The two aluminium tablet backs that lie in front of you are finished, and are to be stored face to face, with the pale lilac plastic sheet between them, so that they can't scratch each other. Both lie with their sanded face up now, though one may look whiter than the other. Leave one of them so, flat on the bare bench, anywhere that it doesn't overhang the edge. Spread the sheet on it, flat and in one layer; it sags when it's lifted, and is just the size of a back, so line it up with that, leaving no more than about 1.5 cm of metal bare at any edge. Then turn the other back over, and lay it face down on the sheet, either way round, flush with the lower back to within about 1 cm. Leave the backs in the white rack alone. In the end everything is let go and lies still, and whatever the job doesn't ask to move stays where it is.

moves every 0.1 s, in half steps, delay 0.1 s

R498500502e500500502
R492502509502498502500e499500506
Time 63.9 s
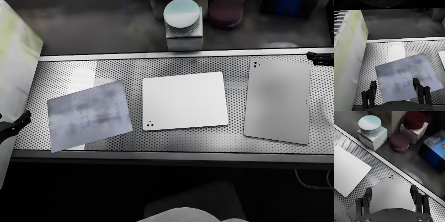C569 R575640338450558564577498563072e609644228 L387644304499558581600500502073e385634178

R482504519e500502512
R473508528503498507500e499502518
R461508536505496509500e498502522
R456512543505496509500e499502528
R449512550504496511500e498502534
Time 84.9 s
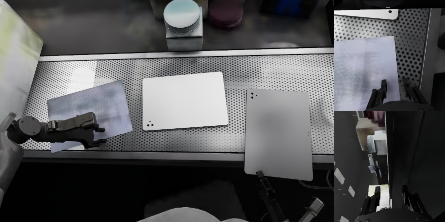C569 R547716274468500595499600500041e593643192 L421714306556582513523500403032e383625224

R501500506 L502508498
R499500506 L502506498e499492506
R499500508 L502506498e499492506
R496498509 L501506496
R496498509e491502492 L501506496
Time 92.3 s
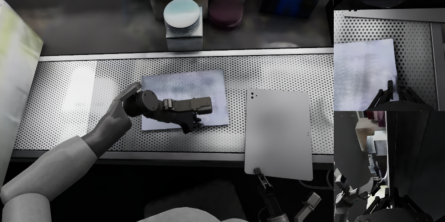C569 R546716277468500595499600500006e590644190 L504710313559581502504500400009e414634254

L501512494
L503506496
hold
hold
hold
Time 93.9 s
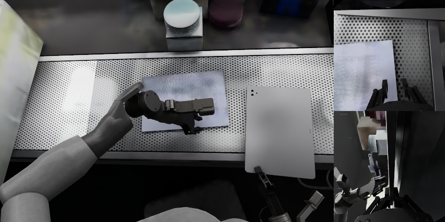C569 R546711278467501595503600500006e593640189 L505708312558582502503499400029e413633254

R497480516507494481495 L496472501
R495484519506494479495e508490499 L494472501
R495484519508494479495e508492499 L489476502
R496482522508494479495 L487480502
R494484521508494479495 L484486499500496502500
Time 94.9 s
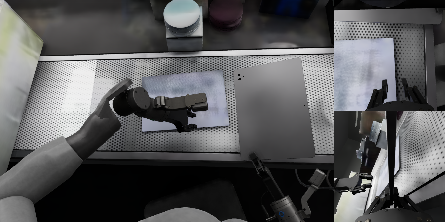C569 R542704288458505591538591513006e600636193 L499699311557582505508500400029e407630252

R492484525510492477495 L470500497500494500500
R492484525510492475495 L470500497500492500500
R493486527508492475495 L472500497500492500500
R492486525508492475495 L472500497498492500500
R491486527510492475495 L470500497498492500500
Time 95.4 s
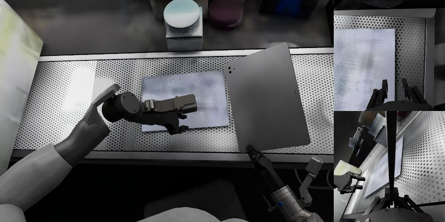C569 R541702294453509588557580522006e605635197 L492699310557582508514500401029e401630247

R491486527510492477495 L470500497500492500500
R493486527510492475495 L470500497500494500500
R491488527510492475495 L470500495500494500500
R491488527510492475495 L470500497500492500500
R491488527508492475495 L470500497500492500500
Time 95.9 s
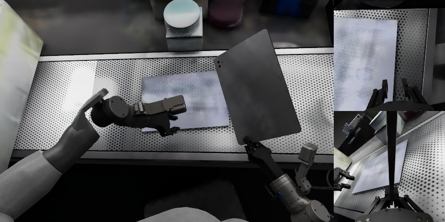C569 R538701300450514585571563532006e608634202 L485699310557582511520500402029e397629243

R491488527508492475495 L470500497500492500500
R491488527510492475495 L470500497498492500500
R491488527510492475495 L470500495498494500500
R491490527508492477495 L470500497500494500500
R493490519506496487495 L482500497
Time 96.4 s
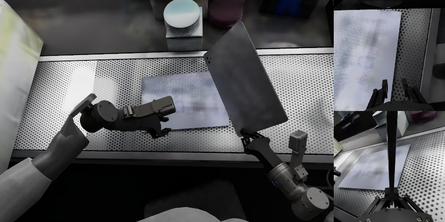C569 R536699306448520583581542540006e611633207 L478699309556582514525500403029e393629238

R495492517506496487495 L484500497500496500500
R493494517507494483495 L482500499500494500500
R495492519507494485495 L480500498
R495492517506496487495 L482500497500496500500
R495492517507496485495 L482500497498496500500
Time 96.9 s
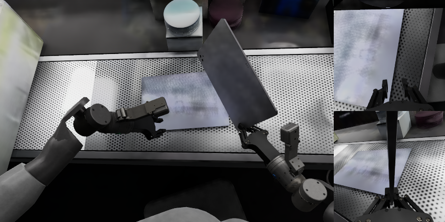C569 R535699310448524582584529545006e612633210 L474699308555582517529500404029e390629235

R493492515506496487495e509496520 L482500499
R496492513504496489495 L484500499500496500500
R492494511504496491495 L486500502
R492494511504496491495 L488500498500496500500
R494494509504496491495 L488500498
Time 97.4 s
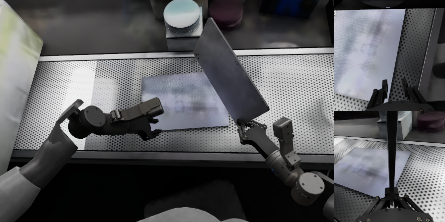C569 R534698313448527581586518549006e614632214 L471699308555582518531500405029e389628233

R496494509503496492495 L488500498
R496494509503498492495 L488500498500496500500
R496494511505498493495 L490500498
R494494509505496493495 L488500498
R496498509503496492495 L488500500
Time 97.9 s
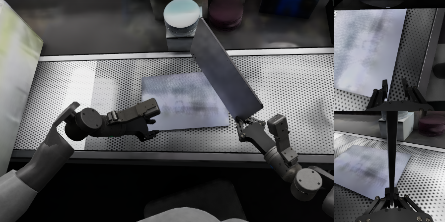C569 R533698315448529581585510551006e614632215 L469699308555582519533500406029e388628231

R497498508503498492495 L488500500500496500500
R496494509504498491495 L488500500
R494496509503496492495 L488500498
R494494509503496492495 L488500498498498500500
R497496506503498494495 L492500499
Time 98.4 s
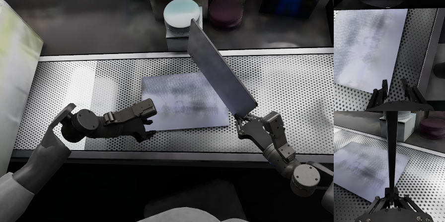C569 R533698317449531580585502553006e615632217 L467699307554582520535500406029e387628230

R498496502 L496500501
R498496502 L496500501
hold
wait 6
R496498509510492492495 L490500498500496502500
R492494521519486483495 L478500498500494502500
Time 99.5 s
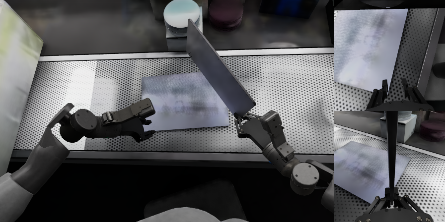C569 R532697318448530580584499555006e615633218 L465699307554582520536499407029e386627229

R493494527524484480495 L474500497500494500500
R493494527524484482495 L474498497502494498500
R495496526522484481495 L474498495502494500500
R495496528524484480495 L474500495500494500500
R495494528524484480495 L474500495500494500500
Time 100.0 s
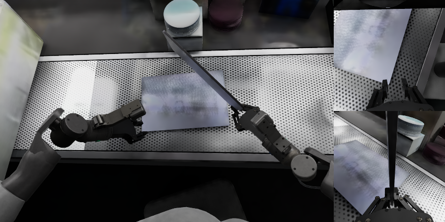C569 R530695324441523577572473564006e615634224 L459699307552582523541500409029e384626225

R493494529524486480495 L474498497500494500500
R493494529524486480495 L476498498500494500500
R495494528524484482495 L476498498502494500500
R497496528522484481495 L474500495502494500500
R497496528522486480495 L474498495500494498500
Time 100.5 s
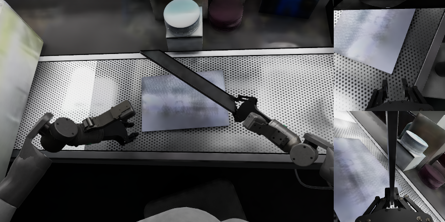C569 R527693330433518572555447564006e614636231 L452699306551582526547500412029e381625220

R495494528524486480495 L474498497500494498500
R495494528524484482495 L474498497500494500500
R495494530524484482495 L474500497500494500500
R494494532524486480495 L474500497500494500500
R495492530524486480495 L474500497500494500500
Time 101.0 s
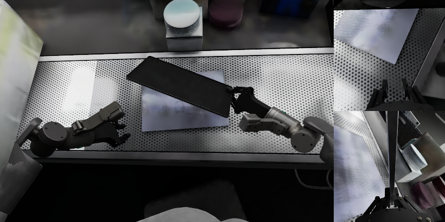C569 R525691336425516565534425557006e613638237 L445698305550582529551499414029e380623216

R497492530524484482495e496498536 L474498497502494500500
R496492532524484482495 L474498497502492500500
R496492532524486480495 L474498495500494500500
R494492532524486482495 L476498496500494500500
R494492532524486482495 L476498498500494500500
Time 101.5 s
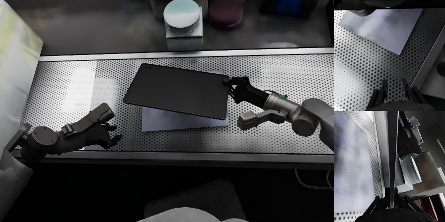C569 R523690342419517556511410542006e612638245 L438698304548582532557499418029e378622211

R496490532525486482495 L478498498500494500500
R494488532525486482495 L480496498500494500500
R495492530521488483495 L478492498
R493490527521488485495 L478490498
R497494520514492490495 L484492499
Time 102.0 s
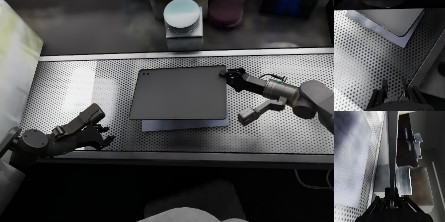C569 R521688348414520548490403522006e609639252 L432697303546582534560499420029e377620208

R498494520514492490495 L486490502
R497498516516490489495 L486486500
R497496518516492491495 L486484502
R497496516512494492495 L487486502
R498498514510494492495 L489488502
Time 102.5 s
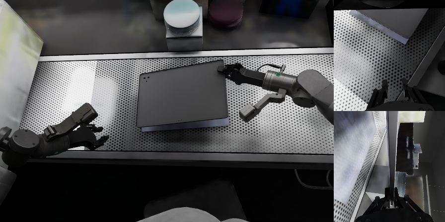C569 R520688351413523543478403507006e607639257 L428694303546582534560499420029e376618207

R498498512511494494495 L492488501
R498498512509496494495 L492488501
R500500510505498497495 L496492501
R501502508 L498496502
R501506508
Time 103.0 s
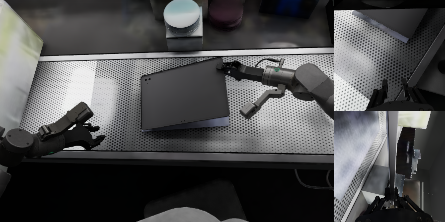C569 R519688353412525540472404499006e606639259 L427692303546582534560499420029e376617206

R499508508
R499506508
R499506508
R499506506
R499508504
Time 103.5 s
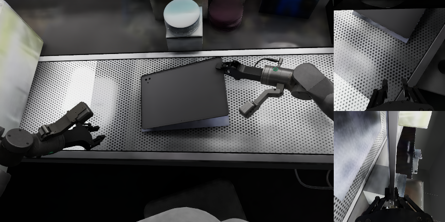C569 R519690354412525540472404499006e604641260 L427692303546582534560499420029e376617206

R500508502
R502510502
R502510502
R502510502
R500504502
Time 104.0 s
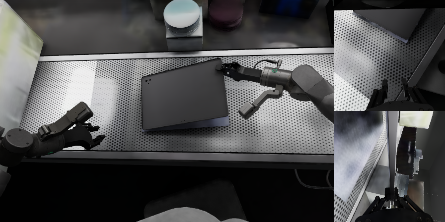C569 R519692354412525540472404499006e603641260 L427692303546582534560499420029e376617206

hold
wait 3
R502504502
R504508501
R504510499
R504508499
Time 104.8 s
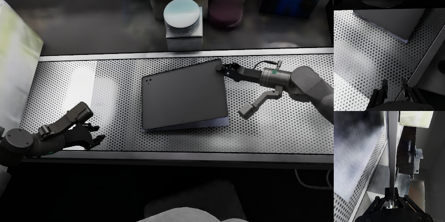C569 R519693354412525540473404499006e603642261 L427692303546582534560499420029e376617206

R502508500
R500510500
R500508500
R500504500
hold
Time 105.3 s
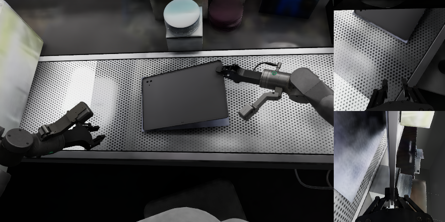C569 R519695354412525540473404499006e602642261 L427692303546582534560499420029e376617206

hold
hold
R506510499492502490525
R510518500483502481525
R509520497483502481519
R506520501489502484500
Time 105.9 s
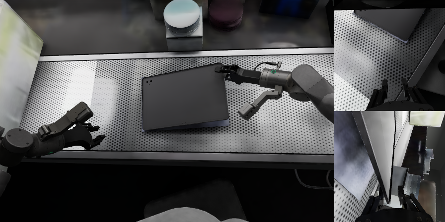C569 R520698354415535539465407508027e603641261 L427692303546582534560499420029e376617206

R504522503490502486500
R504524503488502488500
R502526500488500488500
R502526500488500486500
R502526500488502486500
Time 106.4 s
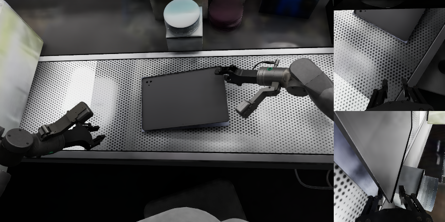C569 R522705354421550536453413518029e603641263 L427692303546582534560499420029e376617206

R502526500490502488500
R508516501493500493500
R518506501
R526498503
R530498501
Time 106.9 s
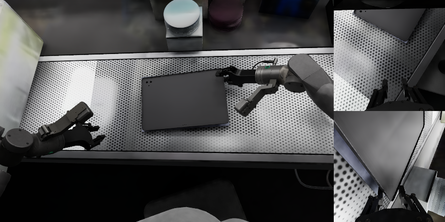C569 R523708354425557533448418523029e602641265 L427692303546582534560499420029e376617206

R532496502
R532496502
R530490501
R529490499
R523486498
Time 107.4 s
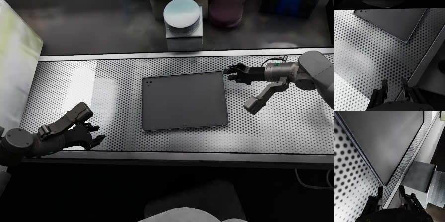C569 R530706355425557533448418523029e604638264 L427692303546582534560499420029e376617206

R519482497
R518480499
R518480499
R518480499e516474499
R519480497e518474499
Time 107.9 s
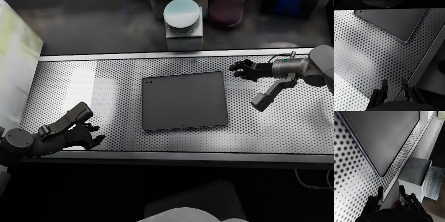C569 R534701355425557533448418524029e607634263 L427692303546582534560499420029e376617206

R519480497
R516480499
R513490498
R507498497
R503504496
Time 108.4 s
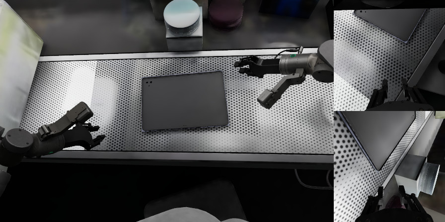C569 R537696355425557533448418523029e610630263 L427692303546582534560499420029e376617206

R504504499
R504502499
R504502499
hold
hold
hold
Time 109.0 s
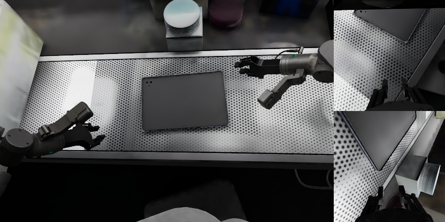C569 R537696355425557533448418523029e610630263 L427692303546582534560499420029e376617206

hold
hold
hold
hold
hold
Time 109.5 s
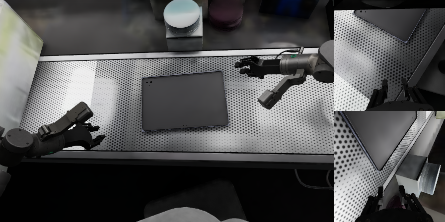C569 R537696355425558533447418524029e610630263 L427692303546582534560499420029e376617206

hold
hold
hold
hold
hold
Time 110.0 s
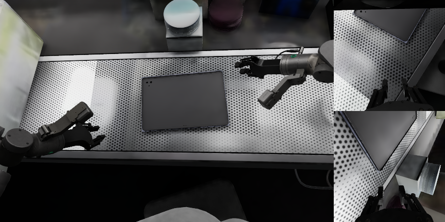C569 R537696355425558533447418524029e610630263 L427692303546582534560499420029e376617206

done
